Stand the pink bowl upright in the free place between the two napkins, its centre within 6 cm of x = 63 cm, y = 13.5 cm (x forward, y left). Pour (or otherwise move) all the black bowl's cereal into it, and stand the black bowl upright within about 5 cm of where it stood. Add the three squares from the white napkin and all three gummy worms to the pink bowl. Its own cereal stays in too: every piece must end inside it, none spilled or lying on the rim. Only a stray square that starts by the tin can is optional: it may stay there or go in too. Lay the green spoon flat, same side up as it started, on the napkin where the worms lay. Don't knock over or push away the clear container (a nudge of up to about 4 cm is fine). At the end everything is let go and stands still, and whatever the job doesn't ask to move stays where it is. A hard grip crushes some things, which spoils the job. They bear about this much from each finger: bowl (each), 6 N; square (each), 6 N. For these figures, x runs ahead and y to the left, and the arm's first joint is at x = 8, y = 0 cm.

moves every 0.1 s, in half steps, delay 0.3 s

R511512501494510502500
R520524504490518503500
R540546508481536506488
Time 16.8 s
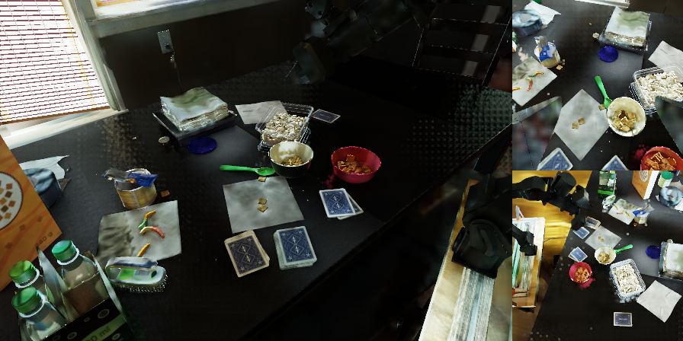C538 R517549386438564545559501581086

R554564512475548506488
R571584513465562509486
R580594514461570510492
R587600514459574511483
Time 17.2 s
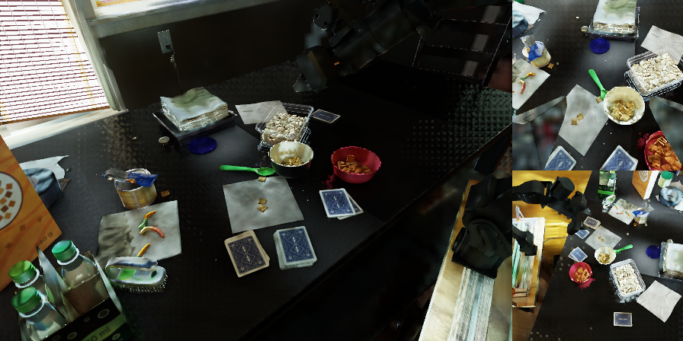C538 R523556387445567549572508569073

R587598514462576512495
R587598514461574510482
R586598512461574510494
R584596513462574512483
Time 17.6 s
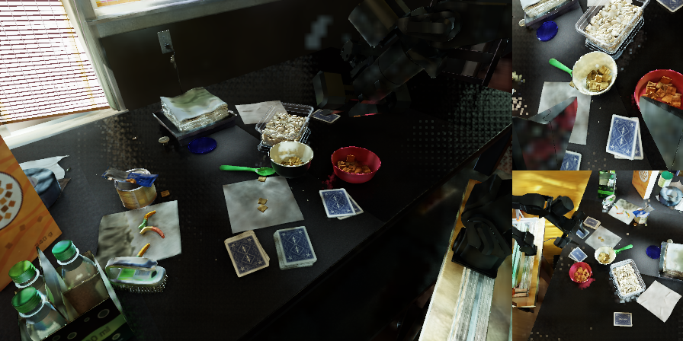C538 R540575389466578553594526522051

R584596513462574512495
R573588512466566511486
R564578511471556507500
R539560510482534504492
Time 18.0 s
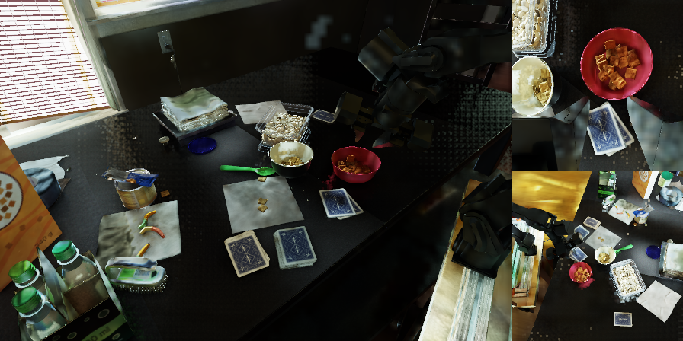C538 R558595391487589543588530464028

R523544512490520503500
R508522506496508501500
R501504504
hold
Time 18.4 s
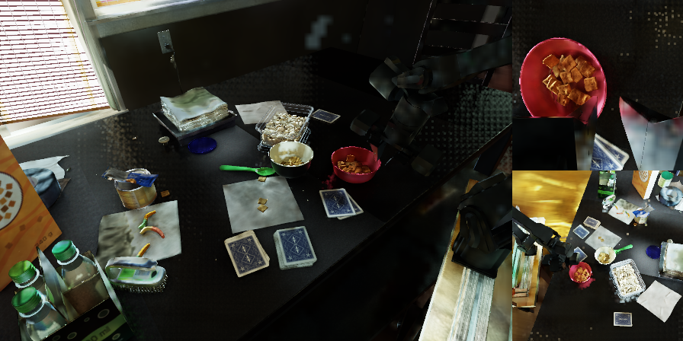C538 R569609393496595530569525432018

hold
hold
hold
R497518509500498500500
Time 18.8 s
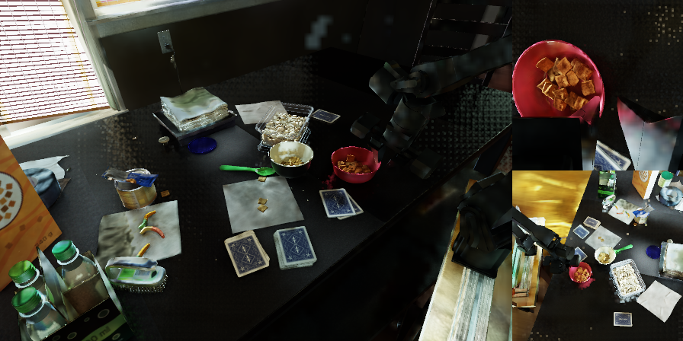C538 R569611393496596529568524431016

R492536515498496501500
R494542514
R495540512
R499524509
R499508503
R498500501502500499490
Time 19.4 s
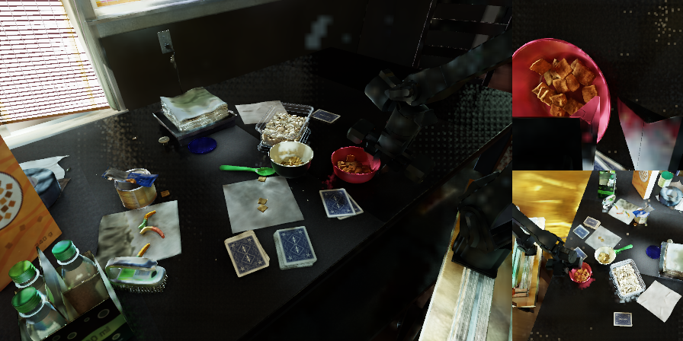C538 R568617396495596528569524431016

R498500501502500499490
hold
hold
hold
